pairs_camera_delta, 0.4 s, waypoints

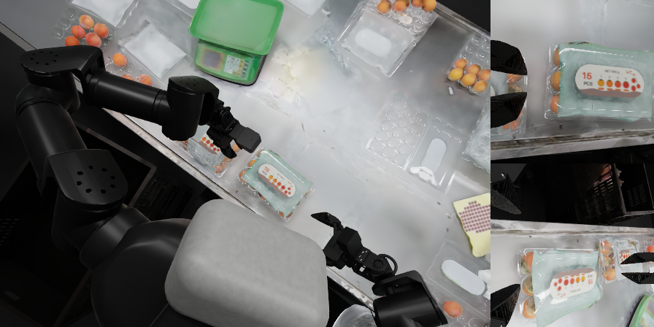R 164 190 866, -61 -27 74, 64 -71 27, 92. L -25 -41 922, 24 37 90, -61 78 -16, 23. Camera 1002, 0 -19 -98

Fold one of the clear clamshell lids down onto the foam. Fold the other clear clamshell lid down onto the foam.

R: position x=+0 y=+0 z=+0 | L: position x=-3 y=-15 z=-48 rotation rx=+0.4 ry=+0.7 rz=+0.1 grip=+69
